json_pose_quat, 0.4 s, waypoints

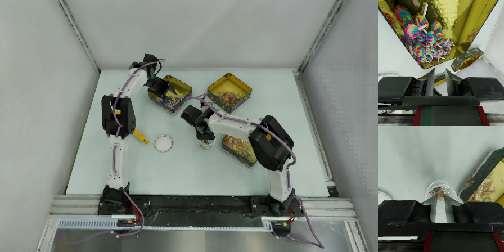R 300 -35 55, 48 -14 -87, -12 -99 9, 21. L 496 130 96, 23 -39 -89, 75 -52 41, 28. Camera -179 13 951, 51 3 -86, 2 -100 -3
{"right": {"position": [0.300, -0.035, 0.055], "rotation": [0.060, 0.965, -0.045, 0.251], "gripper": 0.021}, "left": {"position": [0.496, 0.130, 0.096], "rotation": [0.229, 0.872, 0.433, 0.017], "gripper": 0.028}}

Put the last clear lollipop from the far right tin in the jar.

{"right": {"position": [0.298, -0.039, 0.052], "rotation": [0.060, 0.965, -0.050, 0.250], "gripper": 0.000}, "left": {"position": [0.497, 0.130, 0.096], "rotation": [0.231, 0.874, 0.427, 0.015]}}
